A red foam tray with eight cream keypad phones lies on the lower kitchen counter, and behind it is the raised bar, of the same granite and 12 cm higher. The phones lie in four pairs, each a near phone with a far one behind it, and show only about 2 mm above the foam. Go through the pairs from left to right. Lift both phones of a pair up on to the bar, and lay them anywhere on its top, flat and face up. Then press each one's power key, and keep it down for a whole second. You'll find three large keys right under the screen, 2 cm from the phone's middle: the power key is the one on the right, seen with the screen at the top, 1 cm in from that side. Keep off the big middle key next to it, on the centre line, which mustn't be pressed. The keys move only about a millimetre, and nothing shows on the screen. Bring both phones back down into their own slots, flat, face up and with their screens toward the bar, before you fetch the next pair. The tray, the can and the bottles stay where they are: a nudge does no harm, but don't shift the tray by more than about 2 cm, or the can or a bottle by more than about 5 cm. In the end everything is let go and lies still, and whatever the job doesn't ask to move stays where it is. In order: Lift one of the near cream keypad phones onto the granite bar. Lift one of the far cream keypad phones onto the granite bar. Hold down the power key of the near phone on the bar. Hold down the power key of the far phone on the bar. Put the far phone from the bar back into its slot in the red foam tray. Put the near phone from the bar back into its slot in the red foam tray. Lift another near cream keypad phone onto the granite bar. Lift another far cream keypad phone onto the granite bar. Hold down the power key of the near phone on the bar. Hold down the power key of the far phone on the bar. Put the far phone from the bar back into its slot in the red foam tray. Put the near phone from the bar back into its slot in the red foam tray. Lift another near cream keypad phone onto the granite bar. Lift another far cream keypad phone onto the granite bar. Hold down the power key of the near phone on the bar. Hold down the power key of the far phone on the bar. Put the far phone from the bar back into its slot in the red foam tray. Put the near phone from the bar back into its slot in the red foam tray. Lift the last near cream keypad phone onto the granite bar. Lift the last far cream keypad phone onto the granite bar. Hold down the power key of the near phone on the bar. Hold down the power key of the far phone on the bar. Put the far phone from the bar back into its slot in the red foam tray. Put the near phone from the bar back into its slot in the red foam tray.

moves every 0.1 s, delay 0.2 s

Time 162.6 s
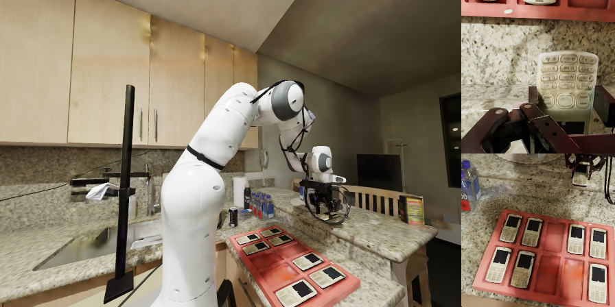C497 R612573414499600502458498591055e526455350

R396511445501503496490
R401510447501503495490
R404511448501503495490
R406513449501503496490
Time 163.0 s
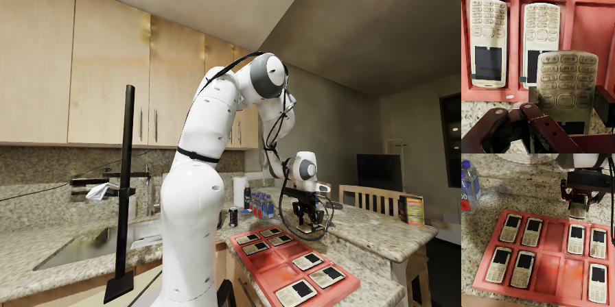C497 R582580401497600501458498591055e511442344

R409515450501503496490
R418521455501502495490
R427526460501501495490
R446530470501502495490
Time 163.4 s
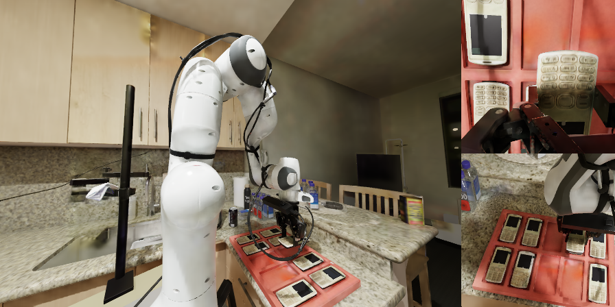C497 R556587389497600501459498591055e499436340

R462533479501502496490
R479530488501502496490
R489530494501501497490
R493526499
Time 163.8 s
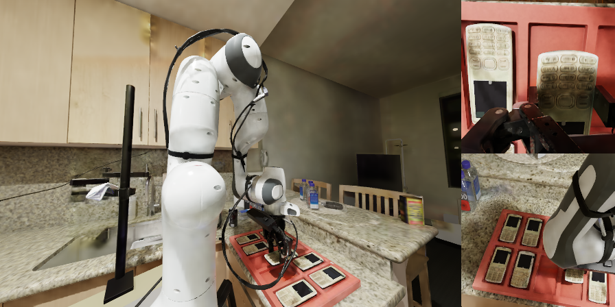C497 R541596380500600500459500591055e497436340

R494522502
R496517504
R498513505
R498510505
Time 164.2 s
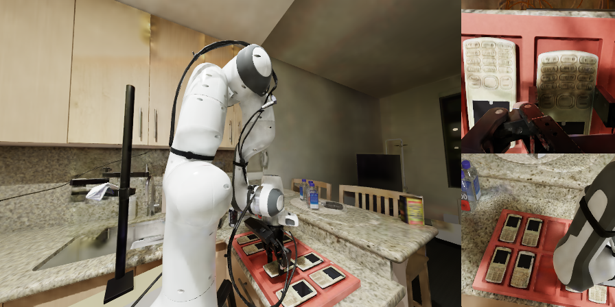C497 R539604378501600500459500591055e504439344

R498507505
R497504505
R497502504
R497500504
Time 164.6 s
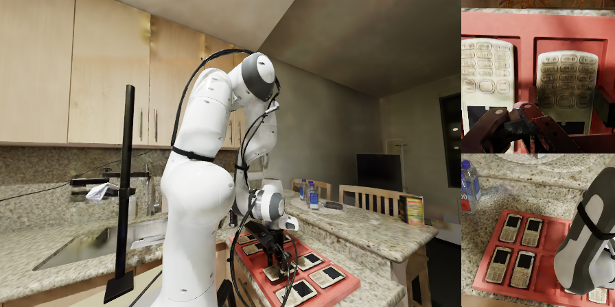C497 R540607378501600500460501591055e507442348

R497499504
R496499504
R496499503
R496499501
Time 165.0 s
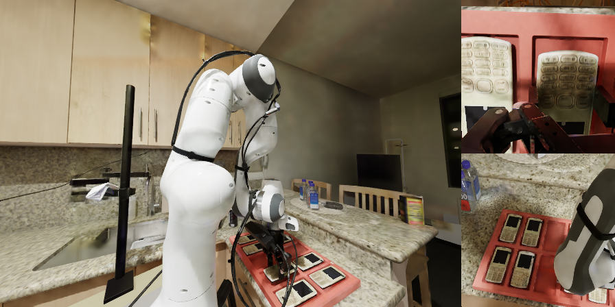C497 R540607379501600500460500591055e508442348

R496499499
R497499498
R498499498
R499499498
